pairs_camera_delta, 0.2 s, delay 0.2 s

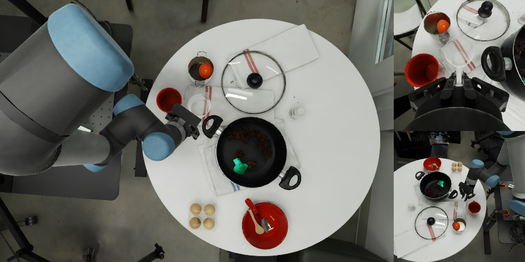R -30 -36 987, 25 -27 93, 81 58 -5, 12. Camera 1058, 0 -8 -100

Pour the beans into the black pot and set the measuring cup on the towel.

position x=+0 y=+0 z=+0 rotation rx=+0.0 ry=-0.1 rz=+0.0 grip=+28
